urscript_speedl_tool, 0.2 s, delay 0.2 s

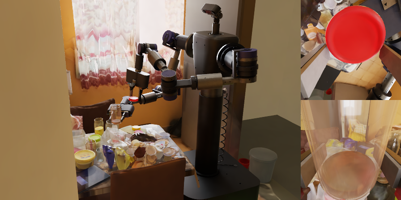R -205 744 1696, -14 7 -99, -99 0 14, 60. L -93 639 1805, -12 99 6, -79 -13 60, 58. Camera 932, 0 34 94, 100 0 0

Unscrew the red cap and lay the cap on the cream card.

speedl(in_tool([0.013, 0.217, 0.050, 0.00, 0.00, 0.00]), a=5) # right
rq_move(114) # right
speedl(in_tool([-0.063, 0.123, 0.298, -0.15, 0.00, 0.48]), a=5) # left
rq_move(97) # left
